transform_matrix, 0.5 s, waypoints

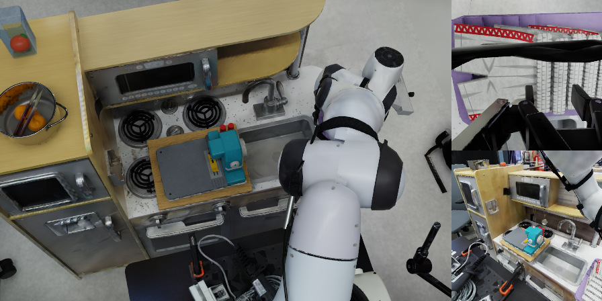R 605 -373 96, -1 0 -100, -100 6 1, 42. Camera -21 131 1462, 41 -8 -91, -19 -98 0
matrix: -0.062 -0.998 -0.010 0.605 -0.998 0.062 0.001 -0.373 -0.001 0.010 -1.000 0.096; gripper: 0.042

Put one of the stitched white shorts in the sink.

matrix: -0.061 -0.998 -0.006 0.609 -0.998 0.061 0.001 -0.382 -0.001 0.006 -1.000 0.059
